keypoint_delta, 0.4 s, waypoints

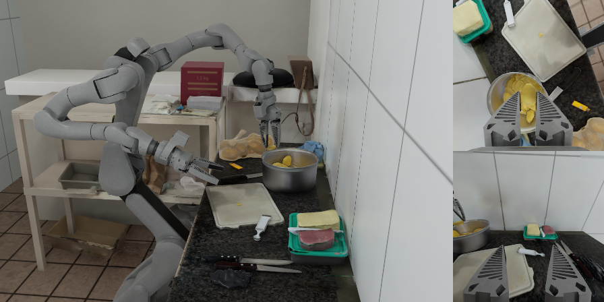R -30 641 1504, 92 36 -13, -13 -3 -99, 119. L 196 642 1838, 14 99 -5, -86 15 48, 42. Camera 847, 0 34 94, 100 0 0

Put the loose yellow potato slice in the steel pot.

L533518534509501489506498504
